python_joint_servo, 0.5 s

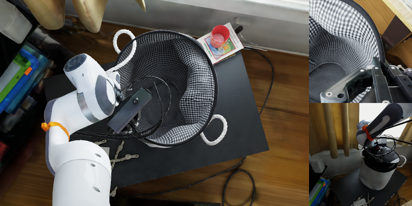R joints 69 18 -47 -125 -3 104 -34, 388 104 460, -41 -45 -80, -79 61 6, 8. Camera 289 31 1683, 15 2 -99, 8 -100 0
arm.servo_j([1.207, 0.311, -0.818, -2.174, -0.056, 1.819, -0.589])
arm.gripper.move(0.008)

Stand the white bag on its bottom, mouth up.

arm.servo_j([1.218, 0.306, -0.828, -2.177, -0.054, 1.819, -0.598])
arm.gripper.move(0.000)
